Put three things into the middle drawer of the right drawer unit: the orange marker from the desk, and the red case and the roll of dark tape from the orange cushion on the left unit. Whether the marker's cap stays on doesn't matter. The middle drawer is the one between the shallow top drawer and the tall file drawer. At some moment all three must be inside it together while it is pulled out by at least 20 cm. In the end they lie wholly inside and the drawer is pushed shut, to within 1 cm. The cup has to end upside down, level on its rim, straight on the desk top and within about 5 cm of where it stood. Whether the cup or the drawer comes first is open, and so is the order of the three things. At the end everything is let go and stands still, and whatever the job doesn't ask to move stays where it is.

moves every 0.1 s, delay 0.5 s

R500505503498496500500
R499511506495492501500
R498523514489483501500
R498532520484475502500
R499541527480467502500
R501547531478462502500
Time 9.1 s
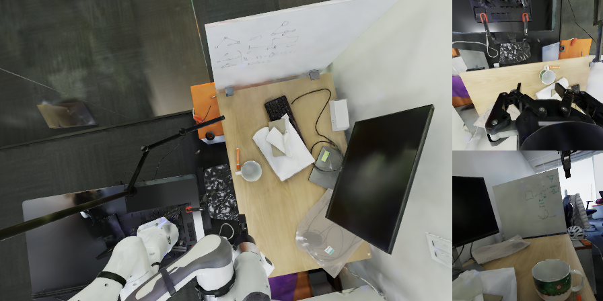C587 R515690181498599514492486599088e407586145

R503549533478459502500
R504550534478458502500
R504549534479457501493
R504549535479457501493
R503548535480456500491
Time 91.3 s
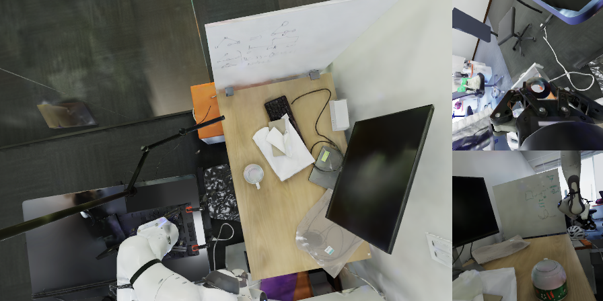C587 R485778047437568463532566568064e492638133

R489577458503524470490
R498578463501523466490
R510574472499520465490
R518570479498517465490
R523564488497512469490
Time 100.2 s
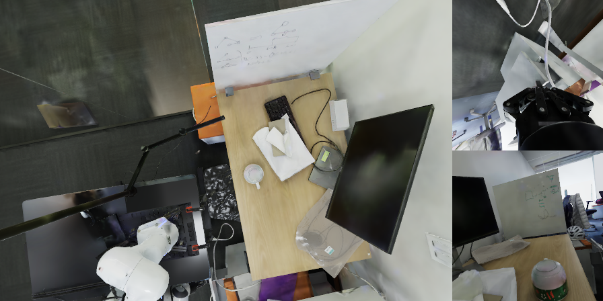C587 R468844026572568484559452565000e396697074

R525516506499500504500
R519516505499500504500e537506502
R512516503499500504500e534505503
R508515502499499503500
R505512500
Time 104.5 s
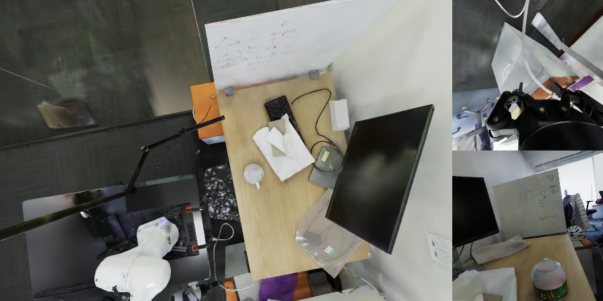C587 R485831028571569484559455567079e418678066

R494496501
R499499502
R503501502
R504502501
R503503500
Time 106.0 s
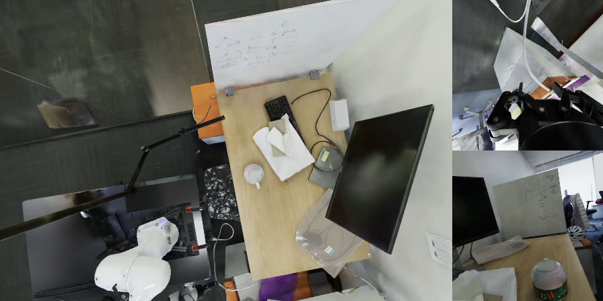C587 R480828030570570485560454566079e415674065

R500503500
R500502500
hold
hold
hold
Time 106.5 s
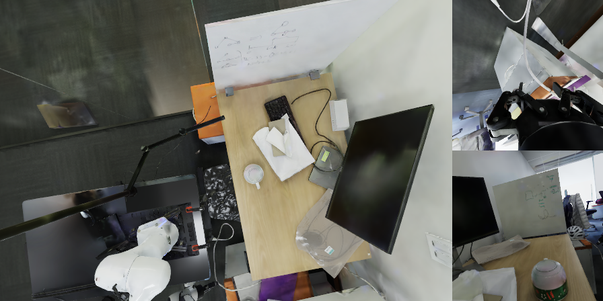C587 R480828030570570485560455566079e416674065

hold
hold
hold
hold
hold
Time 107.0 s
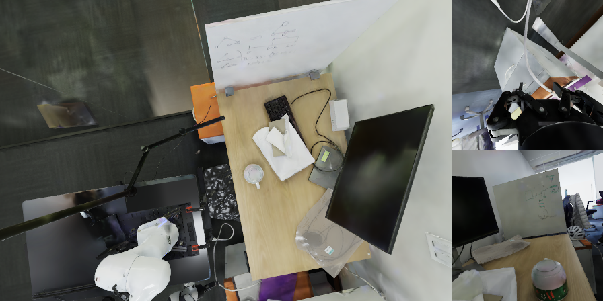C587 R480829030570570485560454565079e416675066

hold
hold
hold
hold
hold
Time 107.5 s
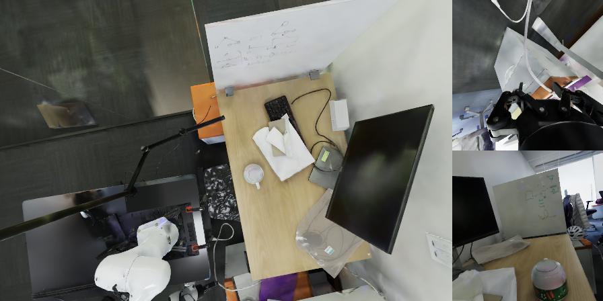C587 R480829030570570485560455566079e416675066

hold
hold
hold
hold
hold
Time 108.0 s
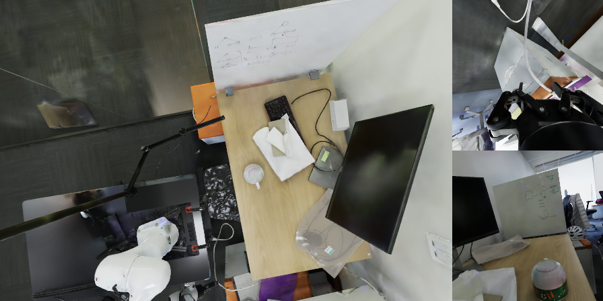C587 R480829030570570485560455566079e416675066

done
